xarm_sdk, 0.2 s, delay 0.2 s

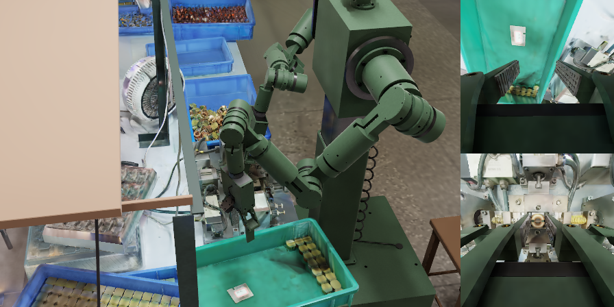R 354 72 126, 22 0 -98, 1 -100 0, 27. L 410 389 176, -9 -4 -99, 41 -91 0, 65. Camera 616 1510 1346, -12 -77 -62, -99 15 0
right.set_servo_cartesian([353.7, 71.7, 125.8, 180.0, -12.5, 0.6])
right.set_gripper_position(269)
left.set_servo_cartesian([410.0, 389.2, 175.6, 179.9, 6.0, 24.1])
left.set_gripper_position(652)

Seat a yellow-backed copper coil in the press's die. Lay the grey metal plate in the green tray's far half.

right.set_servo_cartesian([353.2, 71.1, 128.6, 179.9, -12.2, 0.6])
right.set_gripper_position(222)
left.set_servo_cartesian([410.1, 389.1, 175.7, 179.9, 6.0, 24.1])
left.set_gripper_position(663)
